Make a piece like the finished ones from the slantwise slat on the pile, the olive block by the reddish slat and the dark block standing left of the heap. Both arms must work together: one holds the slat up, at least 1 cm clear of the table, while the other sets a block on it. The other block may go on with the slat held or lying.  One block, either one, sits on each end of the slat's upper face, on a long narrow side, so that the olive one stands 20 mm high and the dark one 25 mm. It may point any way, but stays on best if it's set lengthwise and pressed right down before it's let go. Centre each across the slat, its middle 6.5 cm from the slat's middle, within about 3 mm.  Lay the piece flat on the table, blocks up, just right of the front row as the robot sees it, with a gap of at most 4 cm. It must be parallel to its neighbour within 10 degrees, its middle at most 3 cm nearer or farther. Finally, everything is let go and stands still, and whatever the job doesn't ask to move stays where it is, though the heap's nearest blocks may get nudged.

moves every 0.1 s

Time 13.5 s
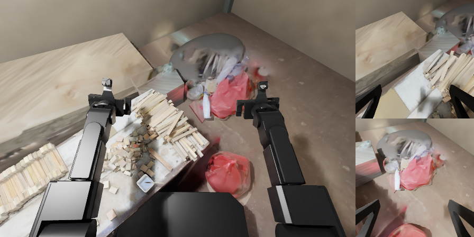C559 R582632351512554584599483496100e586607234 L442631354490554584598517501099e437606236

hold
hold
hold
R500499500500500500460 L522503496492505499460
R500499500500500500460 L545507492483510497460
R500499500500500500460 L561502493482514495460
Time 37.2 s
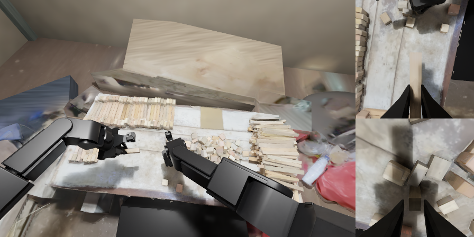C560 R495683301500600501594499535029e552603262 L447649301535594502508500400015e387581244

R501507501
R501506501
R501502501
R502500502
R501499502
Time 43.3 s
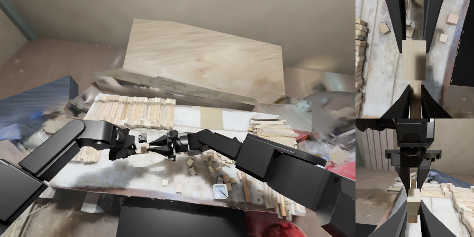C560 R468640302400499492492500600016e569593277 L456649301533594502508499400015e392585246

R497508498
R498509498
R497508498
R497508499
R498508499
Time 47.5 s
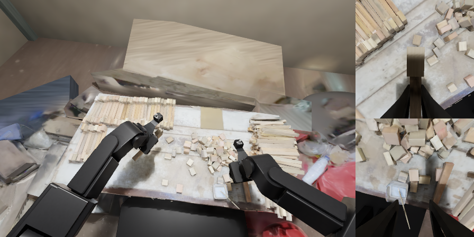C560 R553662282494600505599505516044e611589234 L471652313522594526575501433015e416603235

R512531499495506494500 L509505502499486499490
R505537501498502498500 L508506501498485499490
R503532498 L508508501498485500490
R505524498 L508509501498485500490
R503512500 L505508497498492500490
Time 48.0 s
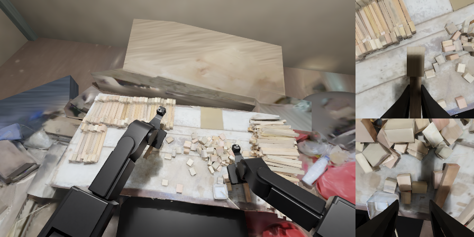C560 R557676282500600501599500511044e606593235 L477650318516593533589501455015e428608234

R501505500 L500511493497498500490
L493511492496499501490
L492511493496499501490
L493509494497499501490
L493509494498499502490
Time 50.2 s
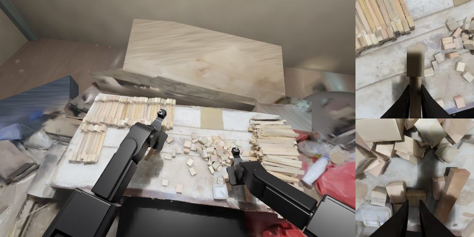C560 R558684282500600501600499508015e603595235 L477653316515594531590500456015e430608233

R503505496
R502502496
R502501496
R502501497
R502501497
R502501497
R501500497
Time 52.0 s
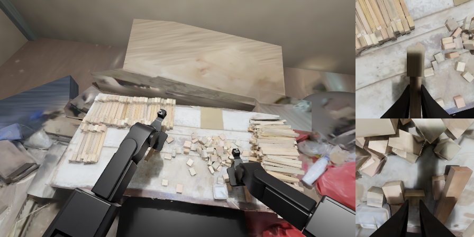C560 R559685281501600501600499507015e602596234 L477653316515594531590500456015e430608232

R501504499
R502505499
R502504499
R503502499
R505502499
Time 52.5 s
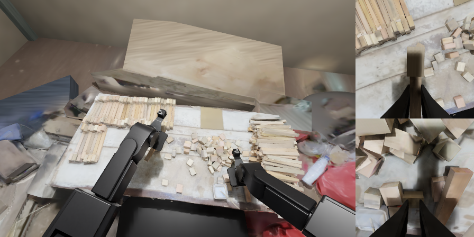C560 R560686281500600501600500507015e602596234 L477653316515594531590500456015e430608232

R507502499
R508500499
R508498499
R506497501
R505495503
R504495504
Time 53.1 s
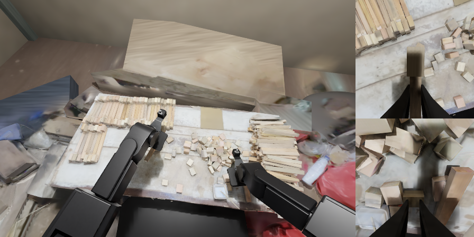C560 R559686281499600500600501507015e603596234 L477653316515594531590500456015e430608232

R503495506
R504496507
R503496507
R503497505
R503497505
R503497505
R503497505
R503497505
R503497505
R503497504
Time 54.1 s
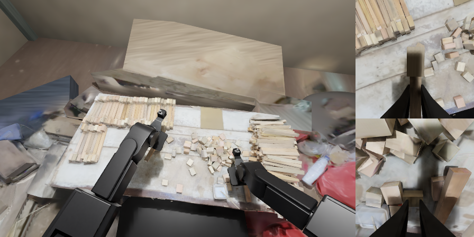C560 R560685282500600500600500507015e603596235 L477653316515594531590500456015e430608232

R501498503
hold
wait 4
R500502499500501500500
R499503498
R498504497500502501500
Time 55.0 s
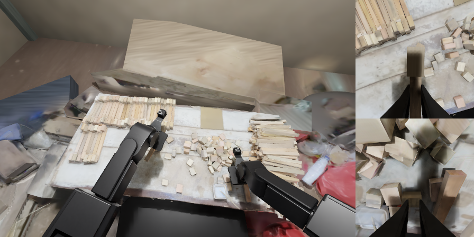C560 R560685283500600501600500507015e603595235 L477653316515594531590500456015e430608232

R496505495
R498505494
R499504495
R498504495
R498504495
R498504495
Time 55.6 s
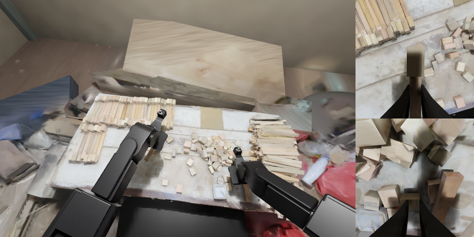C560 R561685283500600502600500506015e603595235 L477653316515594531590500456015e430608232

R497503495
R496502495
R497502495
R499501497
hold
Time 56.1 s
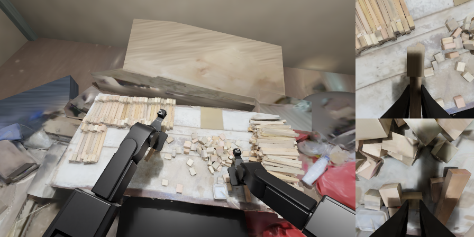C560 R560686282499600501600500506015e602596234 L477653316515594531590500456015e430608232

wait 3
R500501500
R500503500
R500504500
R501503500
R501502500
R502500500
R504499500
R504497500
R506497500
R506497500
R506498500
R508500500
R509501500
R509501500
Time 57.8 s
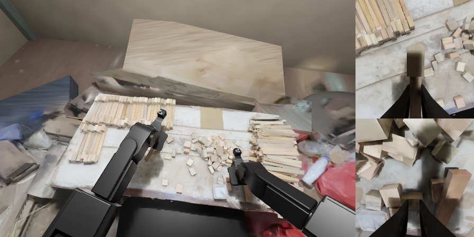C560 R559686282498600501600502505016e602596234 L477653316515594531590500456015e430608232

R509501500
R509501500
R510501500
R500500500500500500500
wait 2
R502500500
R502500500
R502500500
R502500500
R502500500
R502500500
R502500500
R502500500
R502500500
R503500500
R505500500
R506500500
R507500500
R507500500
R508500500
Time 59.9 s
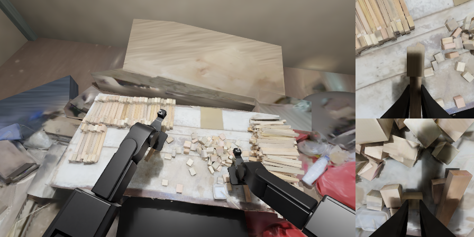C560 R559686282497600501600503505016e603596234 L477653316515594531590500456015e430608232

R508500500
R508500499
R508500499
R508500499
R508500499
R507500499
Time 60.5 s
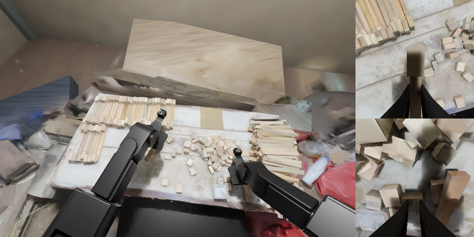C560 R560686282497600501600503506016e603595234 L477653316515594531590500456015e430608232

R505500499
R502500499
hold
hold
hold
R497499501
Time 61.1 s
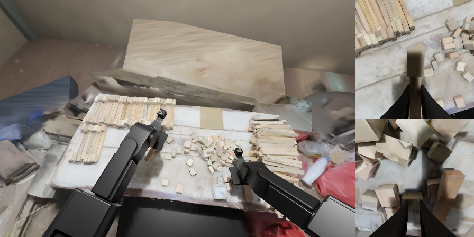C560 R561686282498600501600502505016e604595234 L477653316515594531590500456015e430608232

R494498501
R492497502
R488496504
R485495506
R485495506
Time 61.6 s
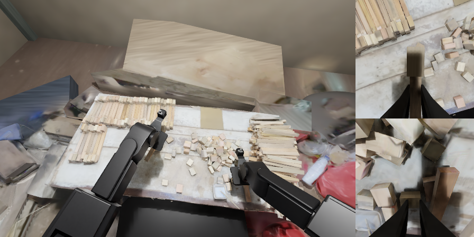C560 R562686282500600500600500504016e604595234 L477653316515594531590500456015e430608232

R484495507501498502500
R483495506501498502500
R483495507502498503500
R483495507502498503500
R484495507502498503500
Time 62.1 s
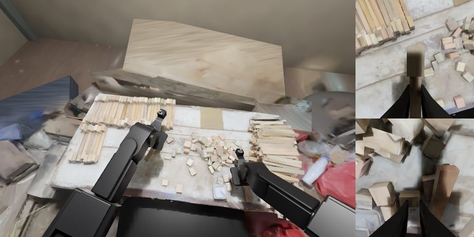C560 R562686281500600499600500504016e603595234 L477653316515594531590500456015e430608232

R484495507502498503500
R487496507502499502500
R492497507
R497497505
R499499502
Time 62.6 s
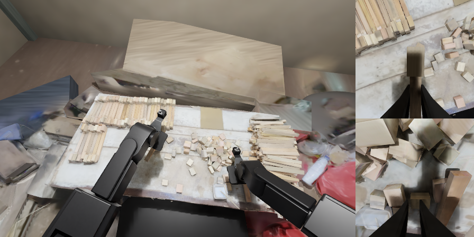C560 R558685283498600500600502505016e602596235 L477653316515594531590500456015e430608232

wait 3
R503500501
R506500501500499499500
R507500501
R510500500
R512500499499499498500
R511500499
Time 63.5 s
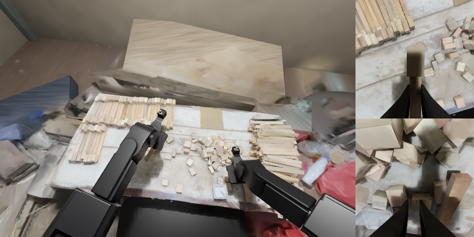C560 R558685283498600501600502507016e602596235 L477653316515594531590500456015e430608232

R512500500
R511500500
R511501499
R511501499
R511501499
R510501499
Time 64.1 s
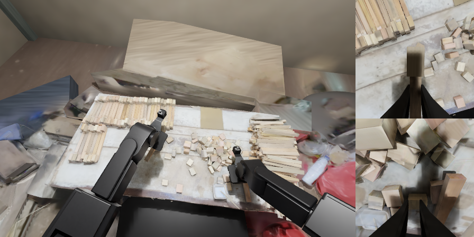C560 R560685283499600501600501507016e603595235 L477653316515594531590500456015e430608232

R506501499
R502500499
hold
hold
R501500500500500500518
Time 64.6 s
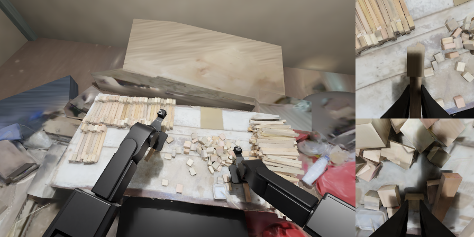C560 R561685283500600500600500507019e603595235 L477653316515594531590500456015e430608232

R501500500500500500518
R500500500500500500510
R500500500
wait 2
R500502499
R500505498
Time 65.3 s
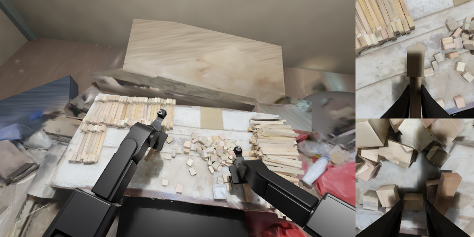C560 R561685283500600500600500507033e603595235 L477653316515594531590500456015e430608233

R500507498
R498508498
R497507499
R499508499
R499510498
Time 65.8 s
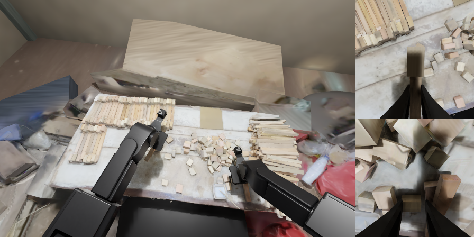C560 R562686283500600501600500508033e603595235 L477653316515594531590500456015e430608232

R500509498
R500509498
R500509497
R499509497
R499509497
R499509497
R499509497
R499509497
R500504498
R501499499
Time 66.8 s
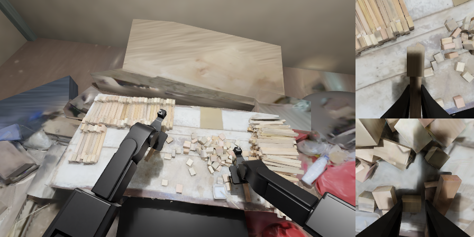C560 R562686283499600501600500509033e603595236 L477653316515594531590500456015e430608232

R499498499
R495496499500502500500
R492496499
R490497498501501502500
R491498498
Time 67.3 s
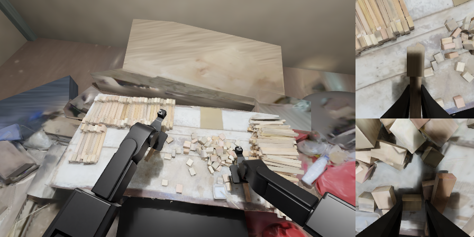C560 R562686284501600501600499506033e603595236 L477653316515594531590500456015e430608232

R492498498
R492499497
R492499497
R493499497
R495500496
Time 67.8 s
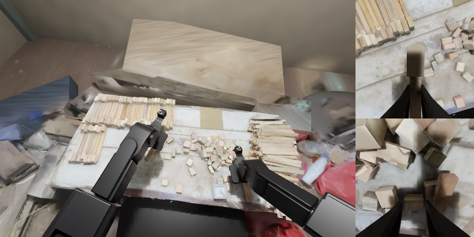C560 R561685283500600501600500506033e603595235 L477653316515594531590500456015e430608232

R497501497
R498500499
R497500500
R498500500
R498500500
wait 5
R501500497500501500507
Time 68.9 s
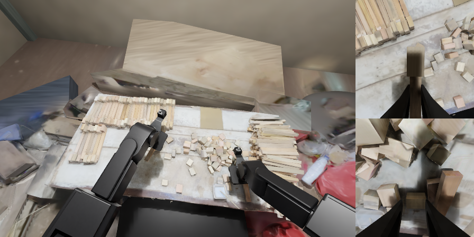C560 R561685283500600501600500506034e603595235 L477653316515594531590500456015e430608232

R501500494500501500507
R501500493499500500505
R503500494
R505499494500501499500
R506500493
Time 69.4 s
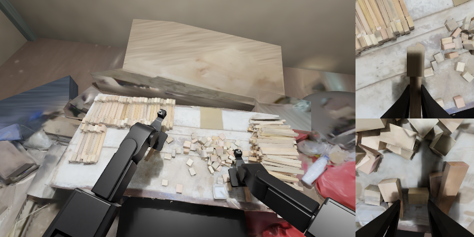C560 R560685280499600500600501505040e603596233 L477653316515594531590500456015e430608232

R505500495
R505500500
R504499501
R505499501
R506499501
R505500501
R505500501
R505500501
R504500501
